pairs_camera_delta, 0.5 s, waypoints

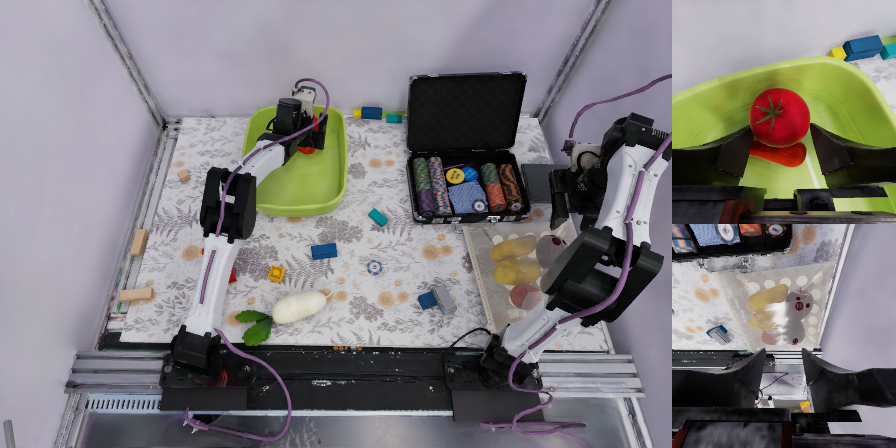R 482 -4 864, 1 34 94, 100 1 -1, 59. L -84 -268 1218, 26 -46 85, 96 23 -16, 89. Camera 950, -2 -51 -86

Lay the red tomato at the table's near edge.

R: position x=+0 y=+0 z=+0 grip=+1 | L: position x=+4 y=-19 z=+5 rotation rx=+3.6 ry=+1.0 rz=-0.7 grip=+1
